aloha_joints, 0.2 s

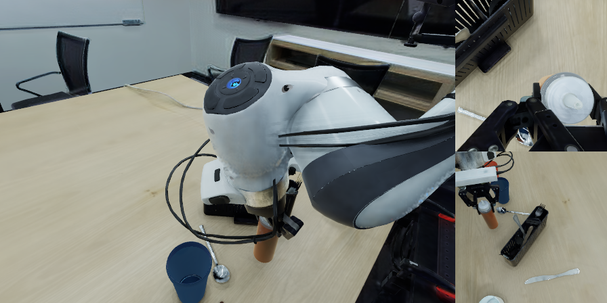R joints 45 32 -7 -107 -13 121 -35, 470 302 157, -6 -39 -92, -99 15 0, 49. Camera 367 607 546, 48 -66 -58, -78 -62 5
[0.781, 0.559, -0.116, -1.874, -0.234, 2.120, -0.616, 0.56]

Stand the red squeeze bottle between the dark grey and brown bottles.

[0.744, 0.352, -0.130, -2.079, -0.215, 2.119, -0.555, 0.11]
